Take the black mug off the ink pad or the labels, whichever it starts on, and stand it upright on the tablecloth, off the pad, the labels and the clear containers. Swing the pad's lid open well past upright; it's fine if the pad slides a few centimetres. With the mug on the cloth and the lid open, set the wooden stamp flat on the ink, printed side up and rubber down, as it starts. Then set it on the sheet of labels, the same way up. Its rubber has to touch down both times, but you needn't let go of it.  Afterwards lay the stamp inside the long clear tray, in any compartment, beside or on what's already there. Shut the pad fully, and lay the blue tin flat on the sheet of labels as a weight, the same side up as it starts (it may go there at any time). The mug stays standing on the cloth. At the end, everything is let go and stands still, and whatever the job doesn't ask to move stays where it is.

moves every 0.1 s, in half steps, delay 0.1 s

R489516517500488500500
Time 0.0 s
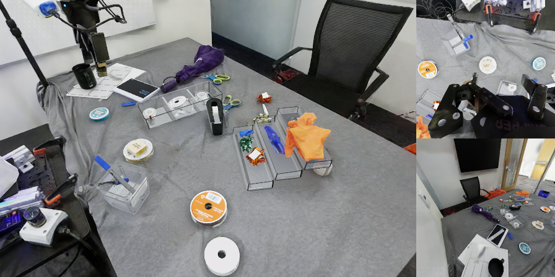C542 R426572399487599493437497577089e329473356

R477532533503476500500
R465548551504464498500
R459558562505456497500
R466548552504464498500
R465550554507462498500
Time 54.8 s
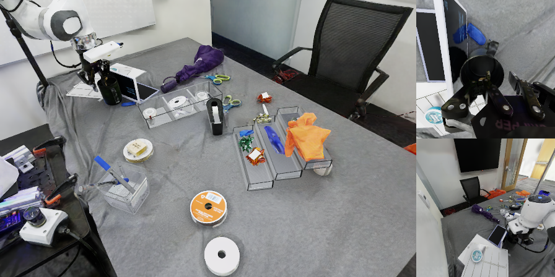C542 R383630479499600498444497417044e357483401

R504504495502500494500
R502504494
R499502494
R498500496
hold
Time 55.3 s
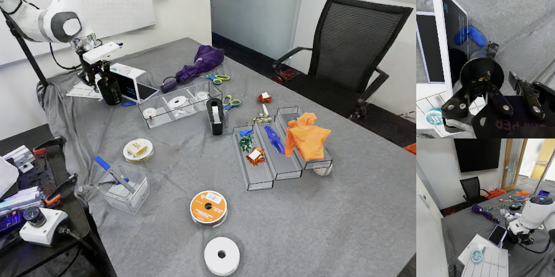C542 R384631478501600499443499418044e358483401

R498496499
R500496500
R501496498
R501496498
R501496498
R501496498
R500496500
R500496500
R498496499
hold
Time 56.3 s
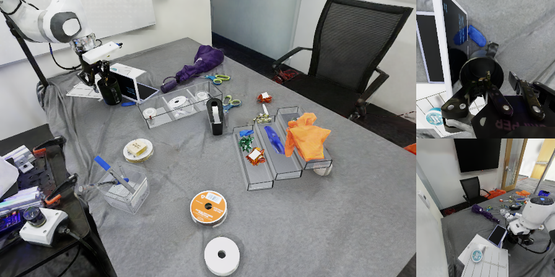C542 R383631478501600499443500418044e357483401

hold
hold
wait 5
R500500500500500500460
R500500500500500500460
R500500500500500500460
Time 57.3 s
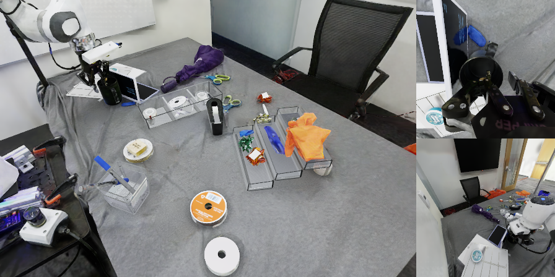C542 R383630478501600499444500417037e357483401

R500500500500500500468
R500500500500500500478
R500500500500500500488
hold
hold
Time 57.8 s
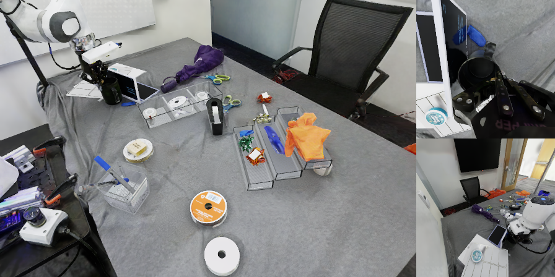C542 R383630478501600499444500417005e357482400

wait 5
R486484479
R471468456
R455468434
R444470420
R442474416
R444480420
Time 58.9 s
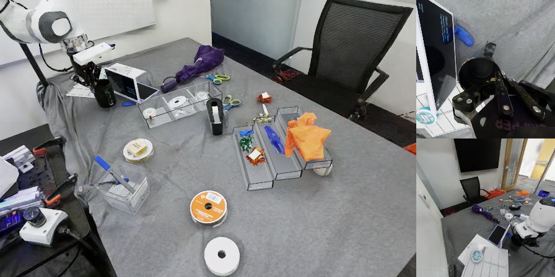C542 R378629469501600497444498417005e353479395

R452484429506502499496
R459484442507502501496
R470486458507502501496
R477492471507500501496
R484498482506500499496
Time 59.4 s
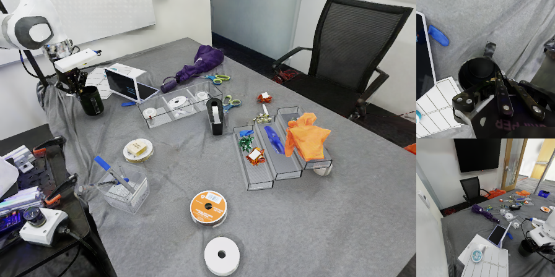C542 R369628456501600496443497418005e346475387

R486502489506498499496
R488504493506498499496
R488504498507500501496
R492506504507500501496
R497508508506500499496
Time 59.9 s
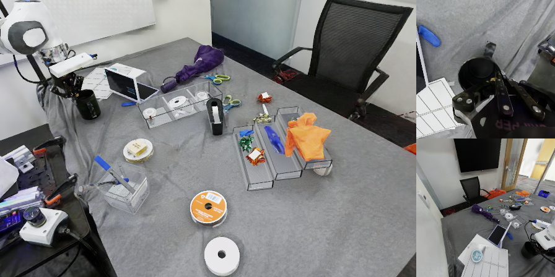C542 R367630452501600496443497418005e345475386

R498510512
R498510512
R498510512
R498510512
R498508512
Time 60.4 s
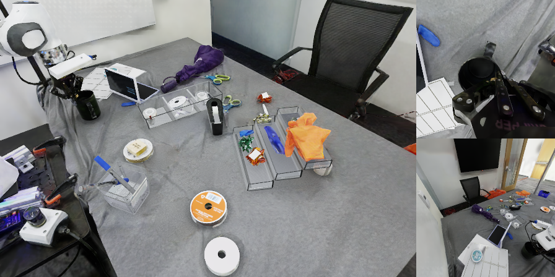C542 R367630452501600497443499418005e345475386

R498508512
R497508510
R497508508
R498506506
R498506503
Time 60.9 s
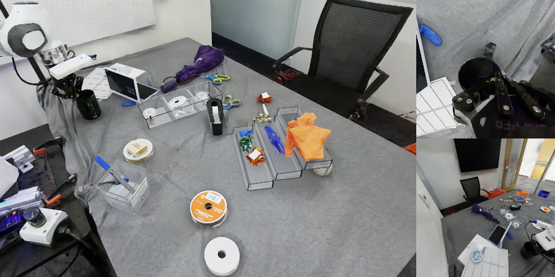C542 R367630453502600499443500418005e345475386

R498506503
R498506503500500503532
R498506503500500503532
R498506503500500503531
R499502504500500500521
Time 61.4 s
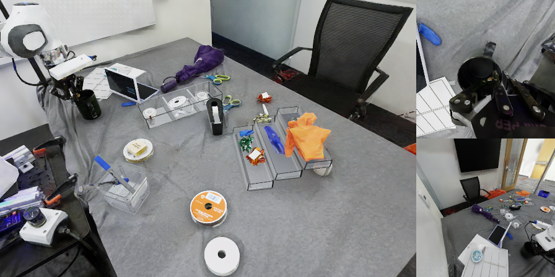C542 R366631453501600499443500418020e345475387

R502496504500500500511
R503494505
R503494502
R503494500
R501496498
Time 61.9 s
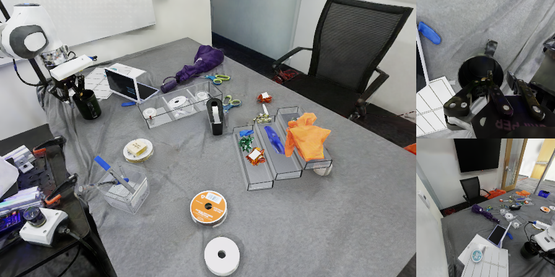C542 R366632454501600499443500418036e346475387

R501496496
R501498496
R501498496
R501498496
R501464496
R501430496
R516398515
R531376532
R547400550
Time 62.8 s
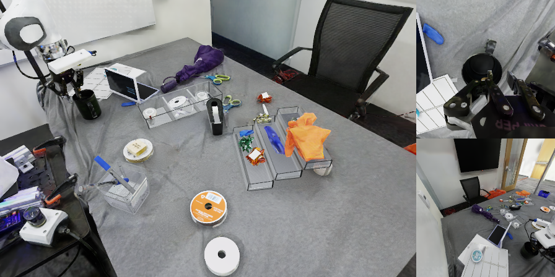C542 R367624455500600498442498418036e343474383

R558436562
R565474567
R551500548
R556514552
R560520560
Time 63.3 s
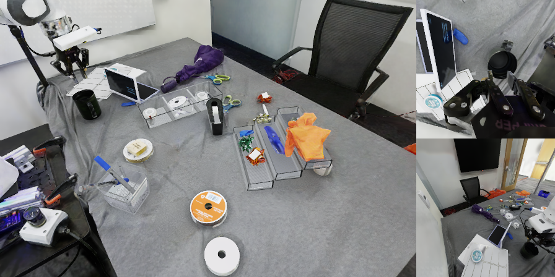C542 R375612465502600500442501419036e341473380

R570518573
R558518559
R560518563
R563518565
R570516573
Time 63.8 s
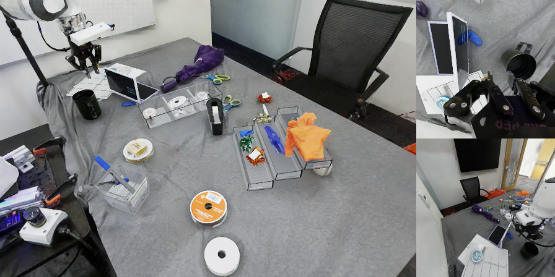C542 R384612476501600500442501418036e348476388

R558516559
R561518561
R563520565
R571518574
R559518557
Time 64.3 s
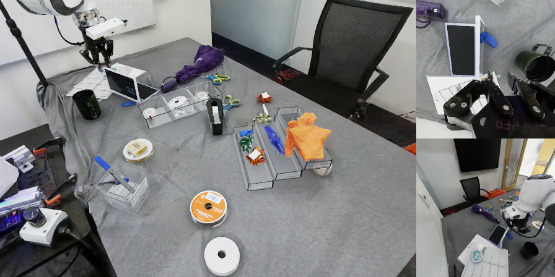C542 R392612487501600500442501418036e355480396

R562520560
R566520565
R574518574
R561520559
R558542556
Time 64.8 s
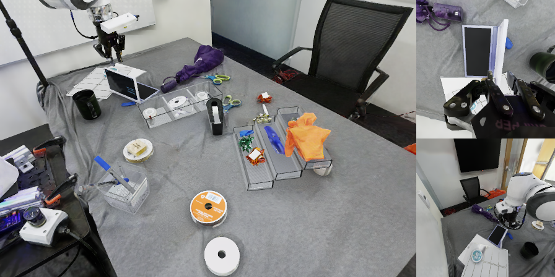C542 R401611498500600500442500419036e362486403

R556564552
R548566543
R529574518
R511576496
R491558473
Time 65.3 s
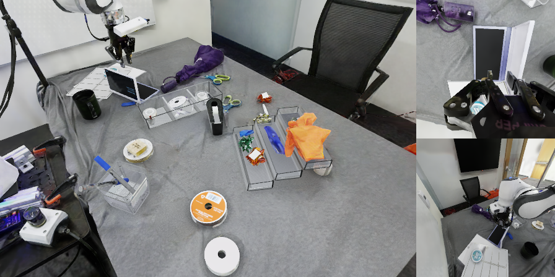C542 R407619504499600499442499419036e367492410

R480538458501496496500
R472524445502496494500
R469514437502496494500
R474504443502498494500
R475502447502498494500
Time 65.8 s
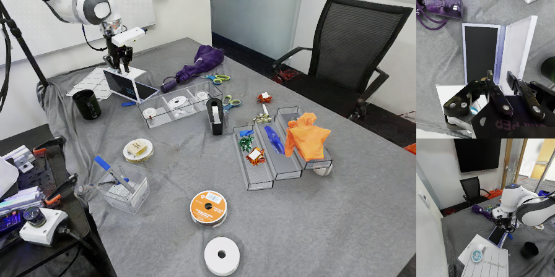C542 R403625499498600498443498418036e367492410

R479504453502498494500
R479508455
R481510459
R486508466
R488508470
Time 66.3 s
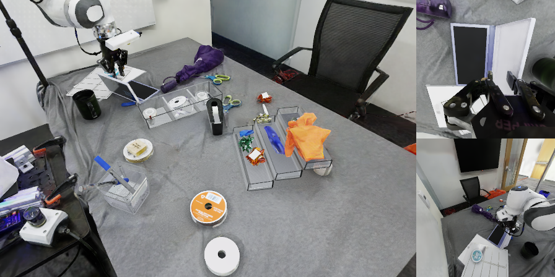C542 R399626492499600498443498418036e365489407

R488506473
R488506473
R488506473
R490504477
R494502482
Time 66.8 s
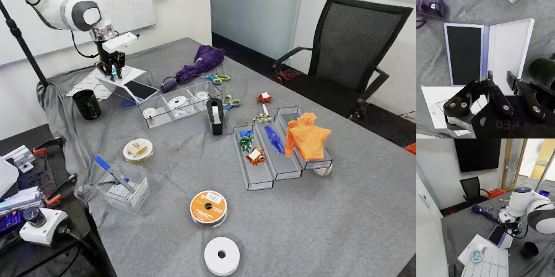C542 R397627489499600498444498417036e364488406

R496502486
R499502489
R497502490
R497502490
R499502492
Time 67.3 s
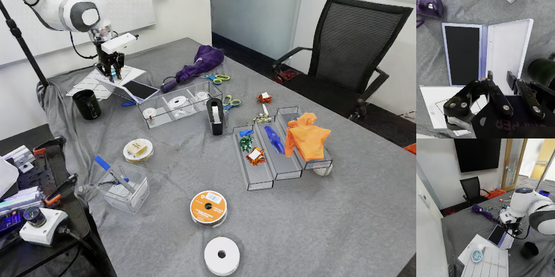C542 R397627489500600498443498418036e363487405

R501500493
R502500494
hold
hold
hold
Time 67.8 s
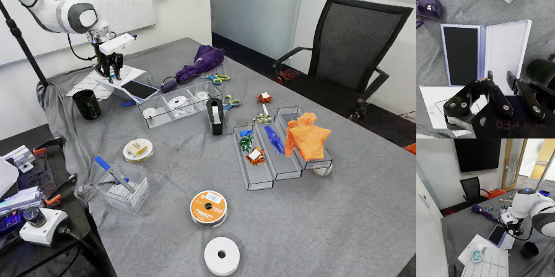C542 R396627487501600499443500418036e363487404

hold
hold
hold
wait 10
R528478507500500500540
R555454511500500500540
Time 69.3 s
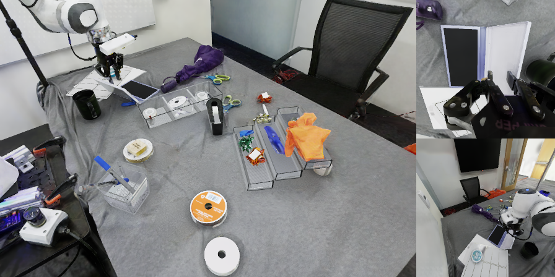C542 R397627487501600499443500418037e363486404

R573448489500500500540
R575450460498498503533
R569456435496498505523
R552470416496498505514
R535480405498500506505
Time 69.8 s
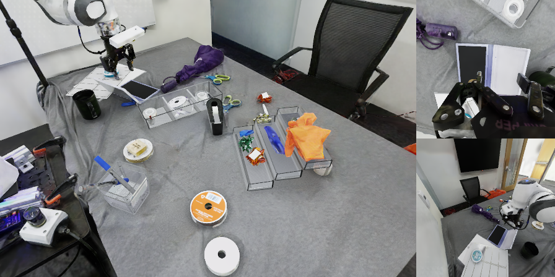C542 R411620484504600500443502418077e364485401

R521490397498500506500
R506492413499498507500
R506494413
R509494412
R513498403
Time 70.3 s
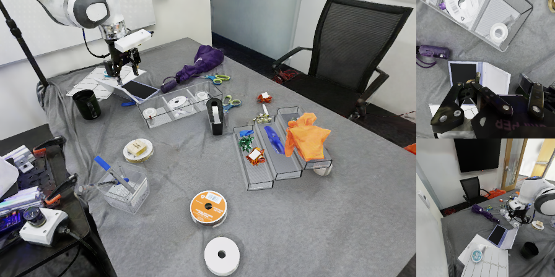C542 R418619470502600498443499418080e364482394

R508498419
R508500417503500502500
R508500417503502502500
R509502408
R505500423
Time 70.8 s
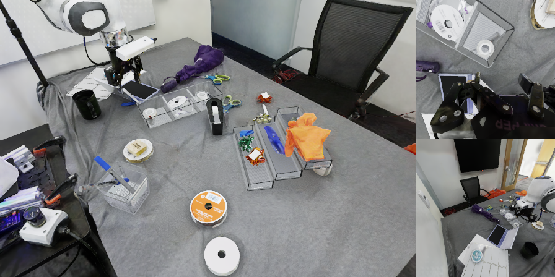C542 R422620455502600497443499418080e362480389

R506504418504502501500
R506506415504504501500
R508510407504504501500
R504506421
R505506420503504502500
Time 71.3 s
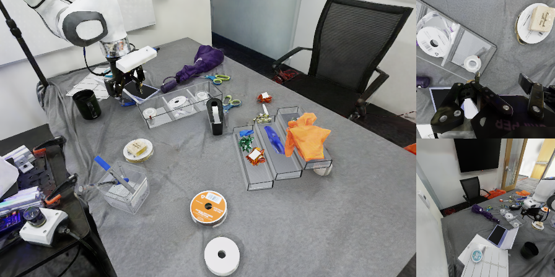C542 R426623440502600497441499419080e362478385

R505508420
R507510411504504501500
R506508425
R505508423
R505508420504502501500
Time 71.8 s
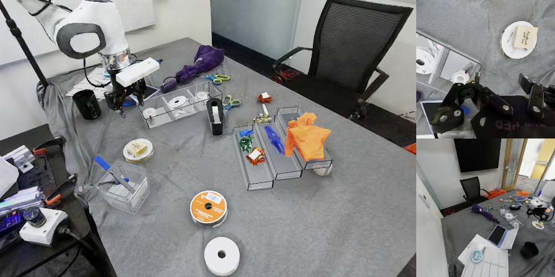C542 R430626426502600497439499421080e362477381

R506508418504504501500
R505506430
R503504438
R500502449
R499502456
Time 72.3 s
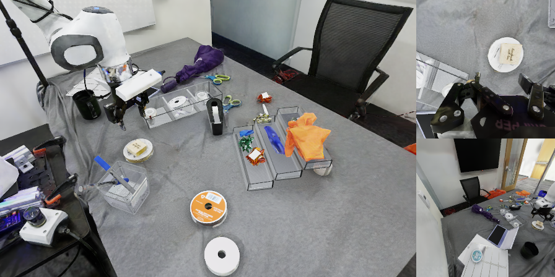C542 R433628413501600497437499422080e363477379

R497500462504502501500
R496500466
R494498475
R495498478
R495498478
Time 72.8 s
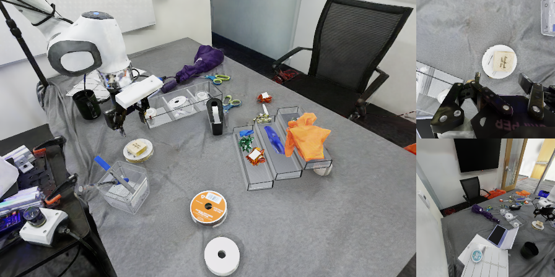C542 R434629407501600497436499423080e364477377

R496498476
R496500476
R495498478
R494498485
R492498491
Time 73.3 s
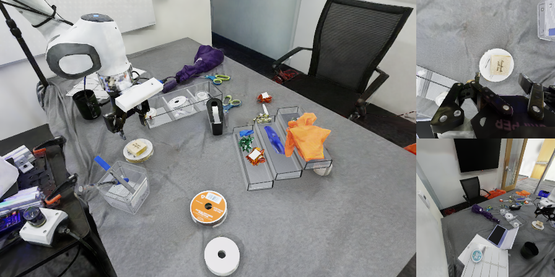C542 R435630404501600497436499423080e364477377

R492498494
R491498495
R491496495
R492496494
R495496496
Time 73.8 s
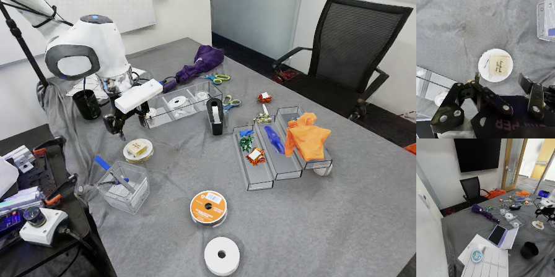C542 R434630403501600498436499423080e364477376

R496496499
R498496503
R499498504
hold
hold
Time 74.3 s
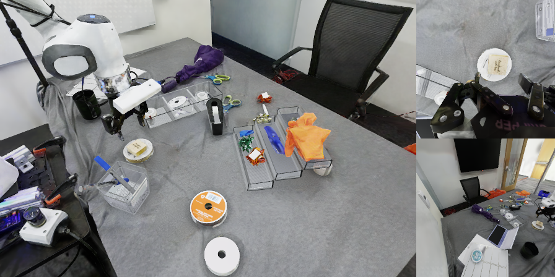C542 R434629403501600499437500423080e363477376

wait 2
R501524496
R502544491
R502554491
R503562492
R505560497
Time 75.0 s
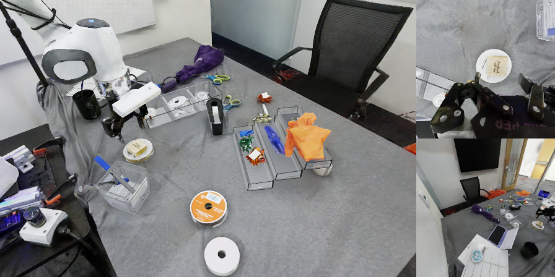C542 R433632402502600499436501423080e365478376

R507554501
R509546502
R510540503
R513532503
R515530504
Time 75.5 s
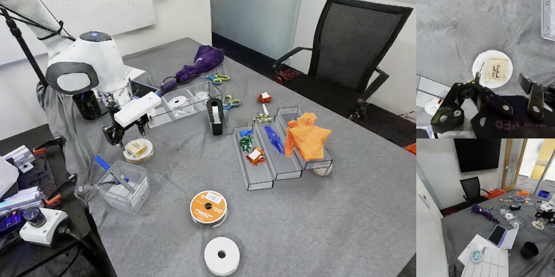C542 R432639401501600499436500423080e370480378

R515530504
R513532506
R513530506
R513526506
R513522506
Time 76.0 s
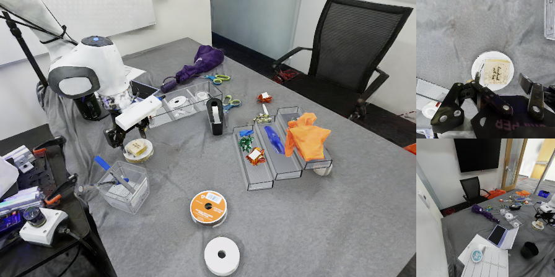C542 R432641401501600499436500423080e373482379

R513518506
R513516506
R512516504
R509512502
R504508501
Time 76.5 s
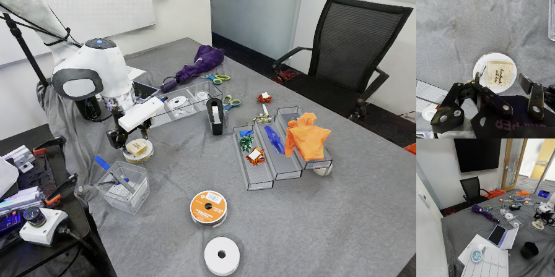C542 R434643401501600499436500423080e375483380

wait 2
R498496499
R497494500
R497494500
R497496500
R498494499
R498496499
R498496499
R498496499
R498496499
R498496499
R497496498
R496496499
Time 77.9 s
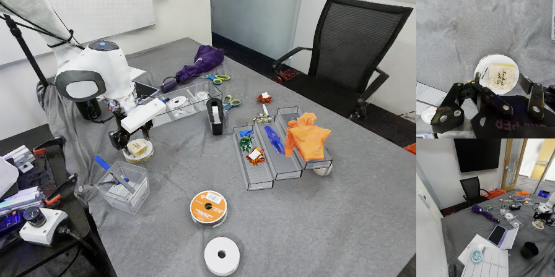C542 R434644402501600499436500423080e376484381

R496498499
R494498498
R494500498
R496500499
hold
hold
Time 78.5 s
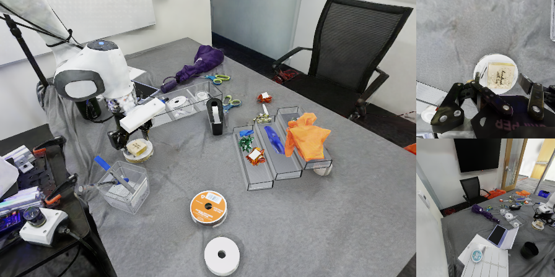C542 R434644401501600499436500423080e376484381

hold
hold
R500500500500500500460
R500500500500500500460
R500500500500500500460
R500500500500500500460
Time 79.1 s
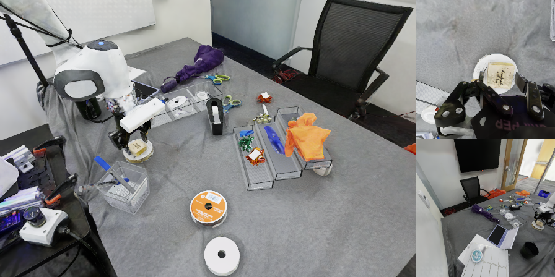C542 R434644401501600499436500423063e376483381

R500500500500500500460
R500500500500500500460
R500500500500500500460
R500500500500500500460
hold
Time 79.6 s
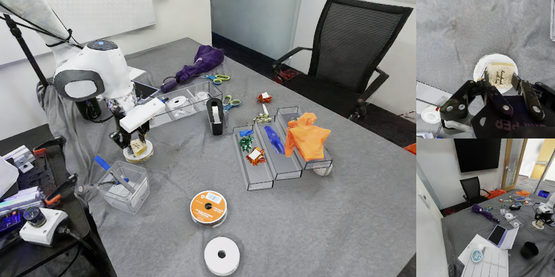C542 R434644401501600499436500423049e375483380

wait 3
R500464500
R500428500
R500394526
R499372550
R496398576499498502490
R497432594
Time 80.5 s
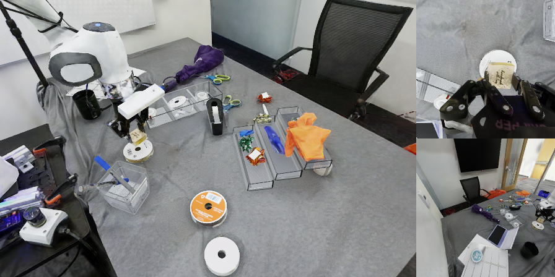C542 R435631405501600500437501422049e367479378

R499468601496498502490
R503494577
R509506576495498503490
R513512580
R516516592
